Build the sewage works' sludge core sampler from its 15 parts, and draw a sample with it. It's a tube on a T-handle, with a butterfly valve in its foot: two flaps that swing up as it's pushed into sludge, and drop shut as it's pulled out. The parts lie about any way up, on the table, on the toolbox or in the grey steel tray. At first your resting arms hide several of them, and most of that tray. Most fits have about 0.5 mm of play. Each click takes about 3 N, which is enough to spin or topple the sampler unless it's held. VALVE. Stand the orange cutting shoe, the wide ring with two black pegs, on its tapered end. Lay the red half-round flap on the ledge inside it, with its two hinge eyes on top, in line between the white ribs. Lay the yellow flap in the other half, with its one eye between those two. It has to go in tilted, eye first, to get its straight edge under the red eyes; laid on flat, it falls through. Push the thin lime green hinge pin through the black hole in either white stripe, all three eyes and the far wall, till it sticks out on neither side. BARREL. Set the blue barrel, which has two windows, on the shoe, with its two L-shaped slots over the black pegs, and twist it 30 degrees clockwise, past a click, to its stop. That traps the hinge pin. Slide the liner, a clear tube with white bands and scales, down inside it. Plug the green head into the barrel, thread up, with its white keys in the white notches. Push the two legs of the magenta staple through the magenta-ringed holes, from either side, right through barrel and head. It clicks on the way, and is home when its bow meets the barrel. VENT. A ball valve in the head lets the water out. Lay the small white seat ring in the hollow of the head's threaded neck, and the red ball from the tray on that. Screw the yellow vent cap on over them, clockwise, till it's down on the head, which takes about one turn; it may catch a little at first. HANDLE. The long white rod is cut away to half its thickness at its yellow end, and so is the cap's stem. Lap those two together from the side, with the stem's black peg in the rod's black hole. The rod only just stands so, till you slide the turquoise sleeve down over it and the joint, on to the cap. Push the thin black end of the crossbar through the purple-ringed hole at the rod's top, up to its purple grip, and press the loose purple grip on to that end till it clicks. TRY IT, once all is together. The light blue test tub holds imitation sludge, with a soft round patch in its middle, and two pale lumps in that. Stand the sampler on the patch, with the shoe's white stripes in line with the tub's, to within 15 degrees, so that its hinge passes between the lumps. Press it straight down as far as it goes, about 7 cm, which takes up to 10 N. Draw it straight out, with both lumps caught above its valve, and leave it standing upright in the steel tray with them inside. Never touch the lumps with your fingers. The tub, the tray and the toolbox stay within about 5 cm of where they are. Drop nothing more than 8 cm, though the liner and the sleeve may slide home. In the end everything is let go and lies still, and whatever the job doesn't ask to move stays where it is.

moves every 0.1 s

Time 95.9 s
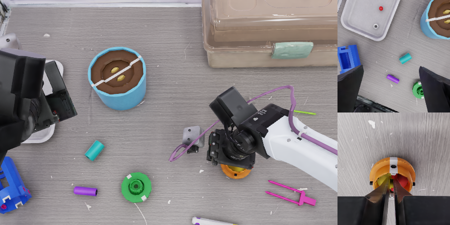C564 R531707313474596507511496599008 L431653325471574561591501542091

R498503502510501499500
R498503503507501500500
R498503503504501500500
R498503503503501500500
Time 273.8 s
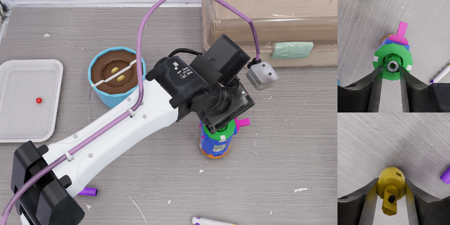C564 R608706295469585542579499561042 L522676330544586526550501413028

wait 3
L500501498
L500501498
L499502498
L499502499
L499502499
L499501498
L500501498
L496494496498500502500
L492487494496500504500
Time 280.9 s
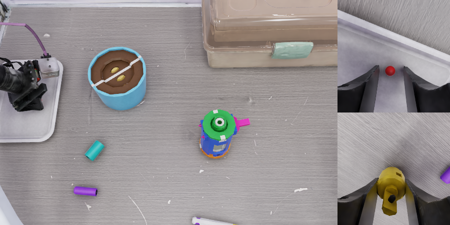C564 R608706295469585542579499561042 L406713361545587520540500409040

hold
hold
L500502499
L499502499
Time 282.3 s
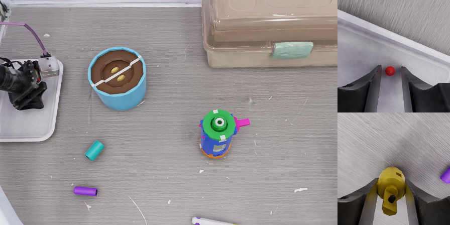C564 R608706295469585542579499561042 L406713361546586521541500409024

L499501499500500501480
L498501499
L498501499
L498501499
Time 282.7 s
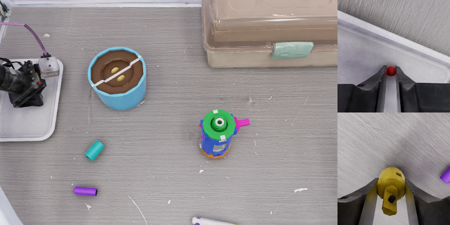C564 R608706295469585542579499561042 L406713361546586521542500409015

L498501499
L498501499
L498501499
L498501499
L498501499
L498501499
L498501499
L498501499
L498501499
L498501499
L498501499
L498501499
L498501499
L500490495497500500500
L502479490495500499500
L503466492496499499500
L502453496497498500500
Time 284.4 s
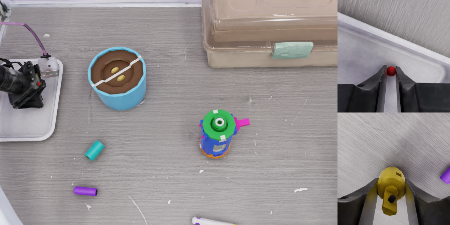C564 R608706295469585542579499561042 L407712359547586519542497409015

L515445499500498502500
L531440498502497504500
L554444490501499505500
L568447485501500505500
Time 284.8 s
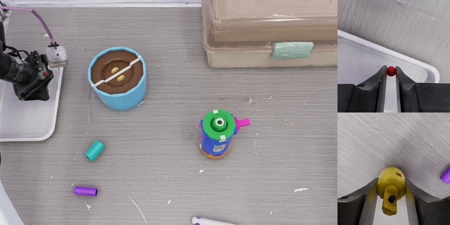C564 R608706295469585542579499561042 L418700358546587518541497409015

L572454480500501505500
L569462479500500505500
L566465480500500504500
L565465482502500504500
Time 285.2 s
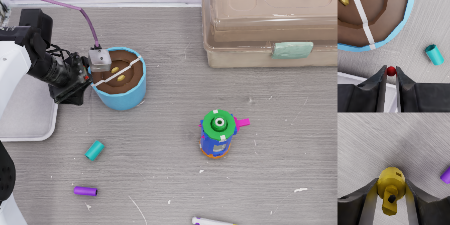C564 R608706295469585542579499561042 L443692350544589512535495406015

L566464484503500503500
L567464483504500503500
L567463483504500502500
L567462485505499502500
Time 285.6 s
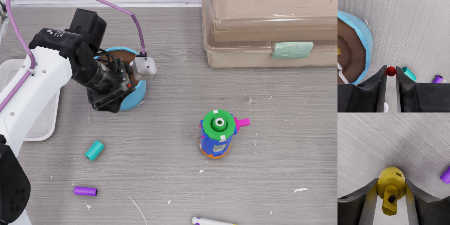C564 R608706295469585542579499561042 L466687341542590507528494404015

L567459488506498500500
L568455491507498499500
L568457490506497498500
L567461489504496498500
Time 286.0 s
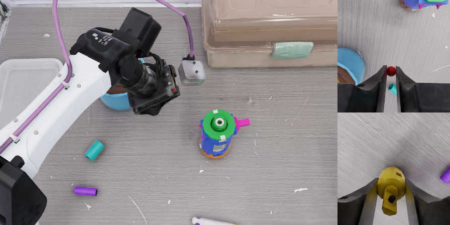C564 R608706295469585542579499561042 L490677336545589510524499403015

L567469487501495499500
L566473486500495499500
L569473489502495497500
L571472493504496494500
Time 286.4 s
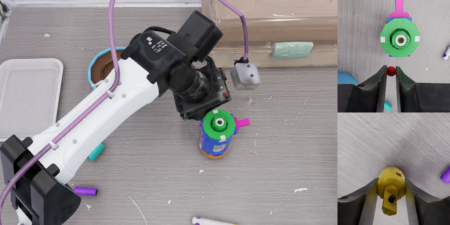C564 R608706295469585542579499561042 L515671330548587509522498402015

L546490497504497496500
L520509499503497499500
L498512502502497501500
L495500509504496499500
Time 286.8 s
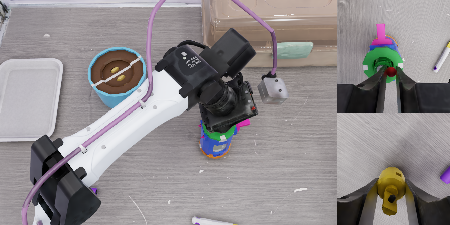C564 R608706295469585542579499561042 L524677325547588506520496402015

L497485512507496497500
L497485512506496498500
L497485512506497498500
L497485512506497498500
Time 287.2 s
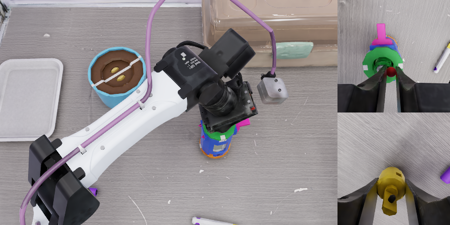C564 R608706295469585542579499561042 L524677325548588507521496402015

L497485512506497498500
L497486511506497498500
L498486507504498497500
L500487503503500497500
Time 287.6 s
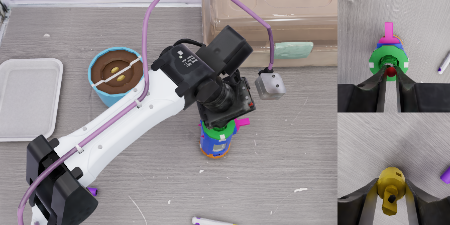C564 R608706295469585542579499561042 L523676328547587511524500403015

L502489501502500497500
L502494499
L503498498
L503500498
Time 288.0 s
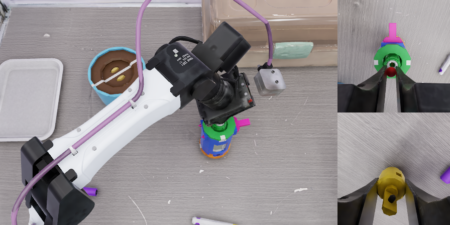C564 R608706295469585542579499561042 L523673329549586513524501403015

L502501498
L502501498
L502501498
L502500498
L502501498
L502501498
L501502498
L501502498
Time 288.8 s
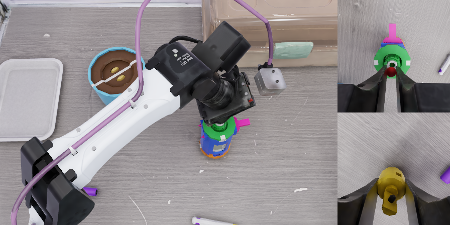C564 R608706295469585542579499561042 L523673329549586513524501403015

L501502499
L500502499
L500502499
L500503499
L500502499
L503501503501500496500
L507500507503500491500
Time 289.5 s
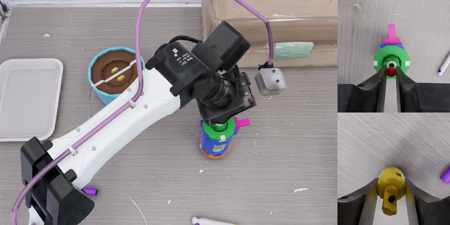C564 R608706295469585542579499561042 L524673329551585513523501403015

L507502506504500489500
L503501504504500489500
L497498503504499490500
L493499502503498492500
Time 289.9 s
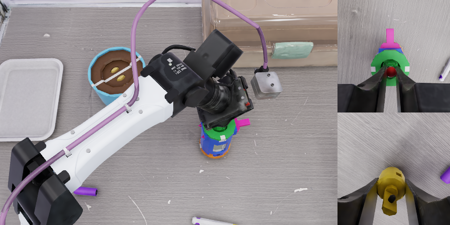C564 R608706295469585542579499561042 L524676328557581513523500403015

L494500501502498494500
L497499502501499496500
L499499502
L498499502
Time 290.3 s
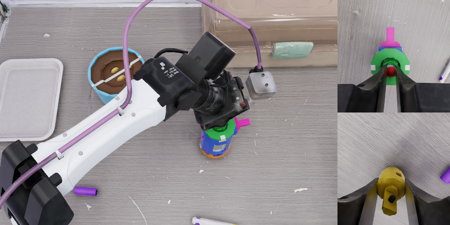C564 R608706295469585542579499561042 L524676328559579514524499403015

L498500502
L497500502
L497500502
L497500500
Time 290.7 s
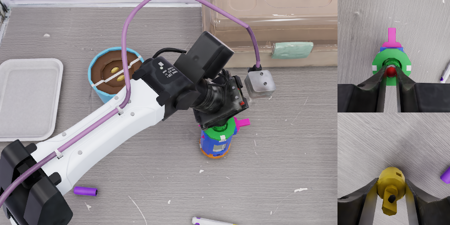C564 R608706295469585542579499561042 L523676329560579514524499403015

L498500499
hold
hold
hold
